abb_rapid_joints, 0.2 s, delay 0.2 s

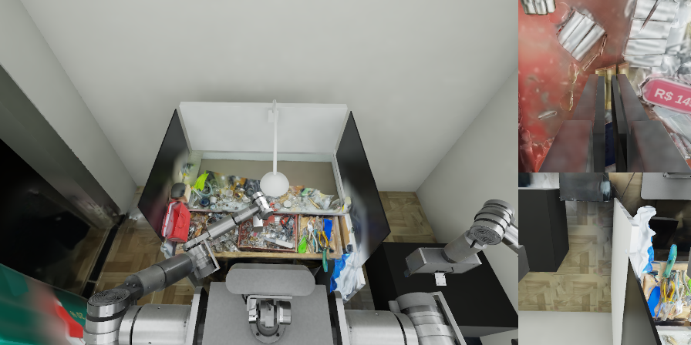R joints 83 27 -48 -120 130 101 -135, 183 -492 311, 2 0 -100, -1 100 0, 80. L joints -129 -111 147 -61 -16 95 25, 538 45 -42, 13 1 -99, -99 -9 -13, 3. Camera -96 13 1143, 63 2 -77, 3 -100 0
T_ROB_R: MoveAbsJ [82.9,27.1,-48.4,-119.7,129.6,101.3,-135.1], vmax, fine, tool0;
T_ROB_R: g_MoveTo 80.0;
T_ROB_L: MoveAbsJ [-128.8,-110.5,147.3,-61.0,-15.7,94.8,25.4], vmax, fine, tool0;
T_ROB_L: g_MoveTo 3.0;

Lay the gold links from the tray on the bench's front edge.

T_ROB_R: MoveAbsJ [83.0,26.8,-48.5,-120.1,129.4,101.2,-134.9], vmax, fine, tool0;
T_ROB_R: g_MoveTo 79.2;
T_ROB_L: MoveAbsJ [-128.5,-110.4,147.6,-60.3,-15.6,94.2,25.7], vmax, fine, tool0;
T_ROB_L: g_MoveTo 1.8;
